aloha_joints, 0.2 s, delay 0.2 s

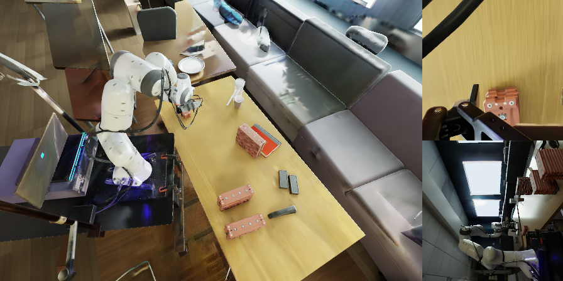R joints 32 27 20 -132 -19 157 -42, 302 427 125, -1 2 -100, -95 -31 0, 89. Camera 379 -481 1173, 6 53 -84, 100 -10 1
[0.559, 0.468, 0.344, -2.308, -0.338, 2.741, -0.731, 1.00]

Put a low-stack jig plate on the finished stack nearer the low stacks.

[0.693, 0.611, 0.335, -2.099, -0.392, 2.640, -0.694, 0.99]
